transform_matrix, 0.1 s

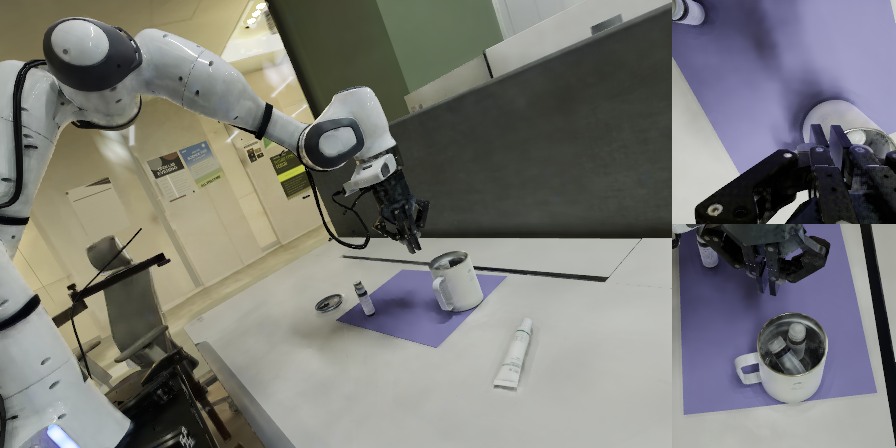R 665 -97 146, 3 2 -100, 94 -35 2, 11. Camera 180 -693 407, 48 86 -19, 77 -51 -39
matrix: 0.346 0.938 0.030 0.665 0.938 -0.346 0.016 -0.097 0.026 0.022 -0.999 0.146; gripper: 0.011

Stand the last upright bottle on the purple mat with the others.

matrix: 0.313 0.950 -0.005 0.687 0.950 -0.313 0.003 -0.135 0.001 -0.006 -1.000 0.137; gripper: 0.012
